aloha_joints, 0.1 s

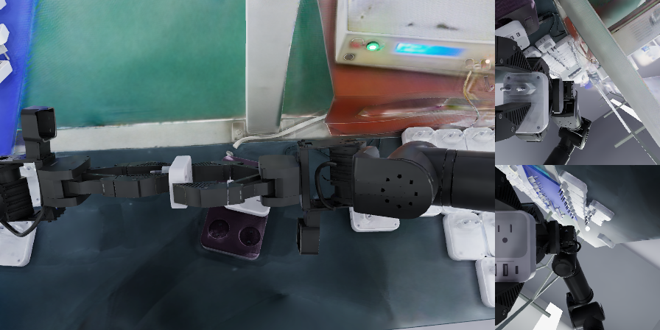R joints -75 -47 112 -107 65 -1 -31, 338 100 191, -1 100 -1, -57 0 82, 82. L joints 127 107 96 -102 99 16 -59, 351 121 177, 0 -100 0, -59 0 81, 39. Camera 168 3 757, 32 -1 -95, -3 -100 0
[2.224, 1.863, 1.682, -1.778, 1.726, 0.279, -1.031, 0.36, -1.317, -0.817, 1.950, -1.866, 1.134, -0.009, -0.545, 0.76]

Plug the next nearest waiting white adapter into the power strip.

[2.223, 1.845, 1.681, -1.765, 1.719, 0.283, -1.063, 0.37, -1.322, -0.849, 1.956, -1.877, 1.142, -0.018, -0.561, 0.38]
